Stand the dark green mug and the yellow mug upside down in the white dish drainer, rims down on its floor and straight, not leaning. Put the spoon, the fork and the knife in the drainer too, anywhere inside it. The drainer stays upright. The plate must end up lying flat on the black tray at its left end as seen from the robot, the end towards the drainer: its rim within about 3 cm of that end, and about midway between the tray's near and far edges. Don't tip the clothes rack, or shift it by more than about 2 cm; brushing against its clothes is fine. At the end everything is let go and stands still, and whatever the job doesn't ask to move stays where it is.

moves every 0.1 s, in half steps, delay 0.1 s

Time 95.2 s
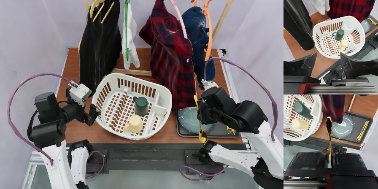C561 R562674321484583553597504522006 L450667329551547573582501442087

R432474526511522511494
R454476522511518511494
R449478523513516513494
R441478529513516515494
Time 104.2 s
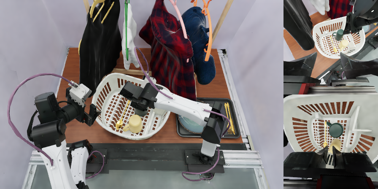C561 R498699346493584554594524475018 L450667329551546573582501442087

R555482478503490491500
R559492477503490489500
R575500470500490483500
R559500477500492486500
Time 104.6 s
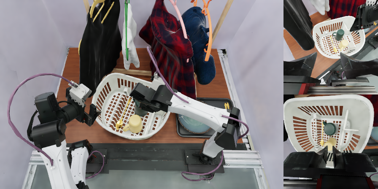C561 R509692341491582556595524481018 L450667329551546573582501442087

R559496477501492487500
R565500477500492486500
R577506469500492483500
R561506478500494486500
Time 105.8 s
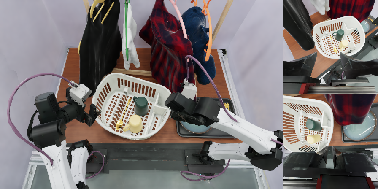C561 R542685329491580559598518490018 L450667329551546573582501442087

R564516487493496485500
R568520488490498485500
R580524486489498483500
R558522484487496487500
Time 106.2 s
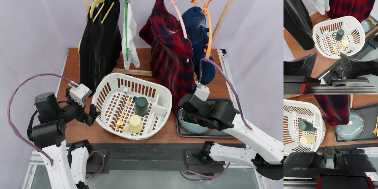C561 R555685327496579561598515488018 L450667329551546573582501442087

R555524484486492489500
R556528488483492489500
R568534491480494489500
R547526492483490492500
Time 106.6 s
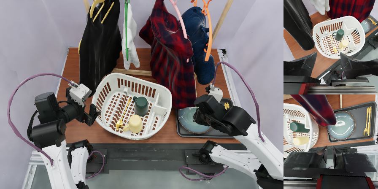C561 R568686325500579561598512484018 L450667329551546573582501442087

R541528495482484493500
R541534504480480495500
R548538511479484496500
R548538522483482500500
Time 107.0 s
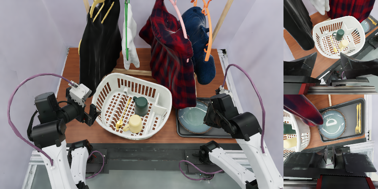C561 R581690323508583555597506478018 L450667329551546573582501442087

R539538535483474503500
R543542545484470504500
R526532545489472506500
R526538553490472507500
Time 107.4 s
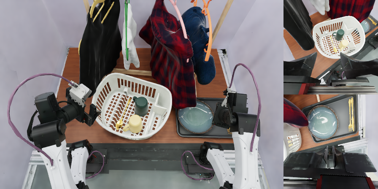C561 R592696323512587547597501475018 L450667329551546573582501442087

R529542559490474507500
R546550565490480507500
R540542559490486507500
R540546562493484507500
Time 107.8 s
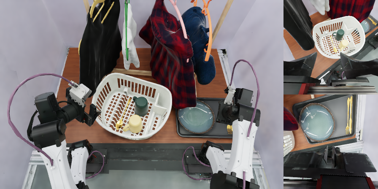C561 R599702327510591540598498480018 L450667329551546573582501442087

R543546562494486506500
R553556563494488506500
R544546555496492507500
R543552556496490507500
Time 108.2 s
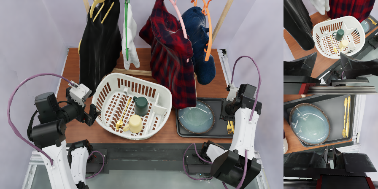C561 R607709332510594533598496482018 L450667329551546573582501442087

R543556556496488507500
R550566560494490506500
R540558553496490507500
R543558553496490507500
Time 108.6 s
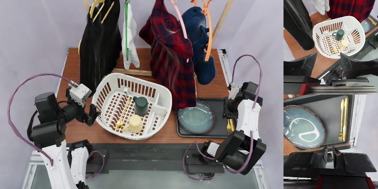C561 R614716337508596527599495485018 L450667329551546573582501442087

R549560553496492504500
R554566556493492504500
R547554555496492504500
R547540557501494501500
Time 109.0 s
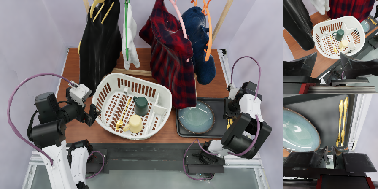C561 R620726340505598519599497488018 L450667329551546573582501442087

R546530556503494500500
R544530552
R537534545500496503500
R530530538
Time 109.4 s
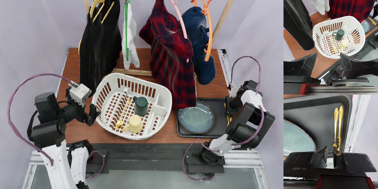C561 R625731344506598517599495490018 L450667329551546573582501442087

R524526535
R523522534503498503500
R522522532
R522524532501498504500
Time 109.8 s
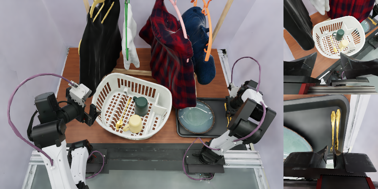C561 R628733346507598516599495491018 L450667329551546573582501442087

R522524532
R519522530
R513518527
R509514525
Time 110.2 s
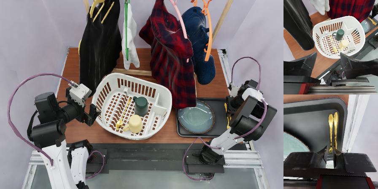C561 R630735347507599515600494492018 L450667329551546573582501442087

R507512524
R507512524
R507512524
R506512520
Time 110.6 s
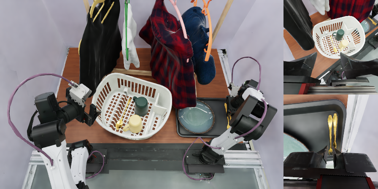C561 R631735348507599515600494492018 L450667329551546573582501442087

R500508511
R496504507
R496500507
R496498504
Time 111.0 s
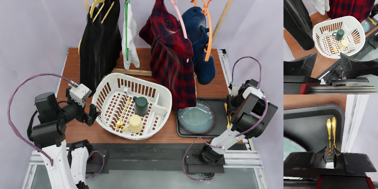C561 R631737349506599516600495492018 L450667329551546573582501442087

hold
hold
hold
hold
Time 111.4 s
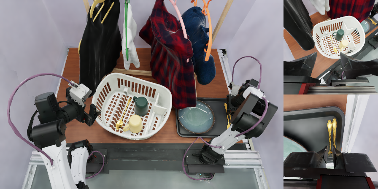C561 R631737350505598517600496492018 L450667329551546573582501442087

R497512497494500503500
R496522496490502504500
R496524496490502504500
R493524490489502506500
R494518489490502504500
R494516489493502504500
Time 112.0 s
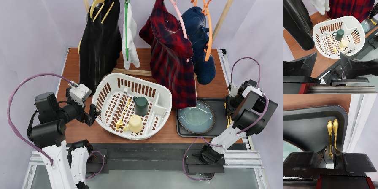C561 R631740350502599513600499492018 L450667329551546573582501442087

R493514490493502504500
R493514490493502504500
R491516489492502503500
R491518489490502504500
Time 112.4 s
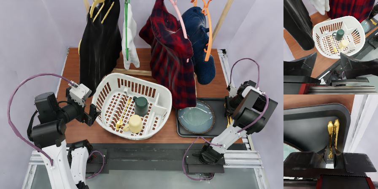C561 R631742349501599511600500492018 L450667329551546573582501442087

R491516489493502504500
R493514487493502504500
R493514487494502503500
R491514489494502503500
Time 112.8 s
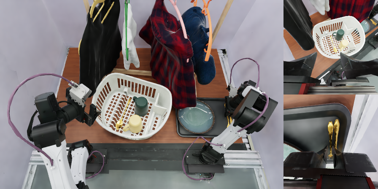C561 R631742349500599510600501492018 L450667329551546573582501442087

R491514489494502503500
R491514489494502503500
R491514489494502503500
R493514490494502503500
R493514490494502503500
R493514490494502503500
R494514489494502503500
R494514489494502503500
R494514489494502503500
R493514490494500503482
R493514490494500503482
R489514489496500504489
R486514489494502506494
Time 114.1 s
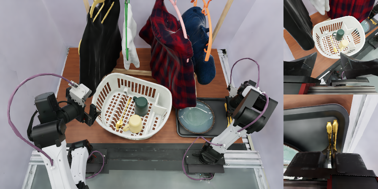C561 R631742349502600510600499492006 L450667329551546573582501442087

R487514487494502506494
R487514487494502506494
R487482490496502504494
R486452494496502504494
R469416486501500504494
R457384478513500501494
R439358468523498497494
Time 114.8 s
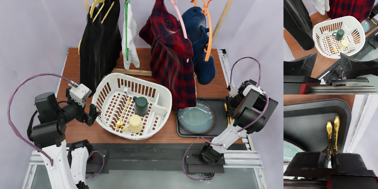C561 R630739348499600508600501492006 L450667329551546573582501442087

R426344458530496495494
R412356444527496498494
R403374433521496504494
R399390429518496507494
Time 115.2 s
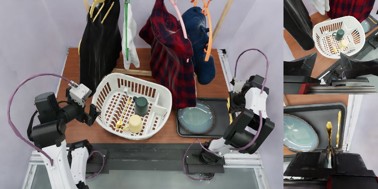C561 R622715345505597525600496495006 L450667329551546573582501442087

R396396426518494510494
R392398425518492510494
R390396426520492511494
R388396429521490510494
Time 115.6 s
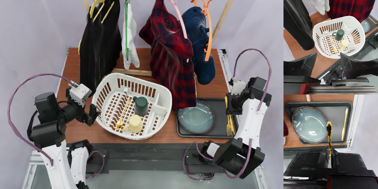C561 R609700335503593536600497499006 L450667329551546573582501442087

R386396430521490510494
R392416436517492511494
R400432442513494513494
R413446449509500514494
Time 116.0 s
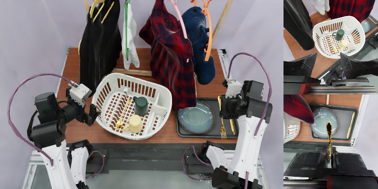C561 R592684327496588548600499509006 L450667329551546573582501442087

R446464464504506510494
R449466472506510506494
R445466477509512506494
R447466482511512503494
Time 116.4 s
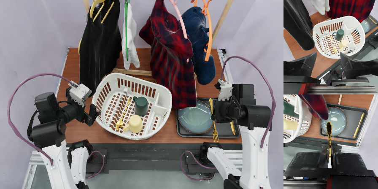C561 R580680322488587548599505516006 L450667329551546573582501442087

R443464489513518507494
R449466501513528507494
R446468506513526507494
R438474518513526507494
